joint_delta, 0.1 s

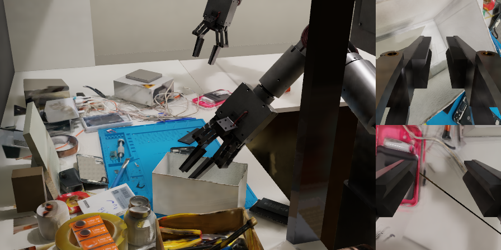R joints 134 -26 -86 -123 83 131 12, 315 -481 127, 31 -3 -95, 60 -77 22, 50. L joints 38 94 -32 -88 -6 97 -113, 511 126 86, 64 -11 -76, 44 -76 48, 15. Camera 717 917 561, -22 -88 -42, -97 24 0

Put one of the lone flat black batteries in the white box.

R500500500500500500500499 L508491503485504500603501
